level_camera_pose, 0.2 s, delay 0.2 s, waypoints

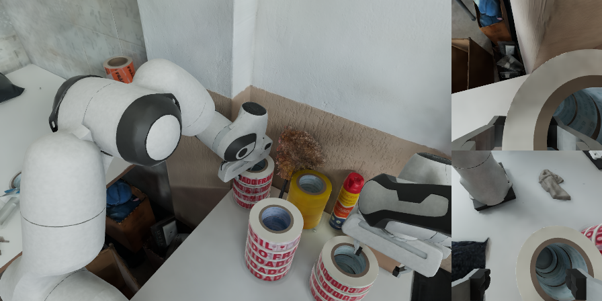R 363 654 350, -17 96 -23, -80 0 60, 77. L 60 716 701, -7 99 10, 77 -1 64, 34. Camera 873, 0 66 75, 100 0 0
R591663337483596477420500560077 L515679425493599510577499564034

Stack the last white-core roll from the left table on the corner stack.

R591663337483596477420500560078 L515677426491599511577500564000
